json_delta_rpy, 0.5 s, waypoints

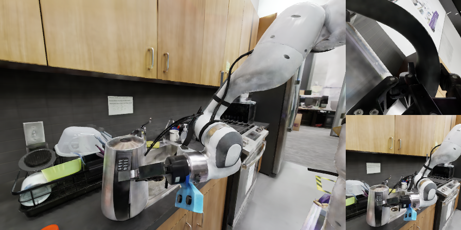R 365 461 347, 29 96 3, -74 21 64, 35. Camera 60 539 558, 79 -58 -17, -59 -81 3

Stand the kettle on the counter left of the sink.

{"arm": {"position": {"x": 0.9, "y": 27.9, "z": -37.1}, "rotation": {"roll": -0.7, "pitch": -0.4, "yaw": 0.5}, "grip": 0.01}}
